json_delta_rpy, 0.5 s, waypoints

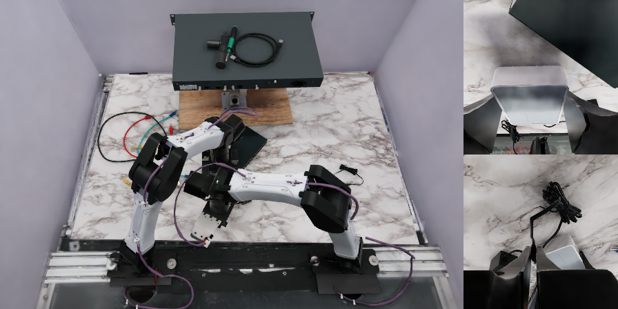R 165 62 50, -3 12 -99, 44 89 9, 7. L 276 68 17, -3 0 -100, 2 -100 0, 70. Camera -156 40 965, 49 -1 -87, -2 -100 0

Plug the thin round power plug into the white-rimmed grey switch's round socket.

{"right": {"grip": 0.00}, "left": {"position": {"x": 1.7, "y": -1.3, "z": -2.3}, "rotation": {"roll": 0.0, "pitch": -0.9, "yaw": 0.0}, "grip": 0.95}}
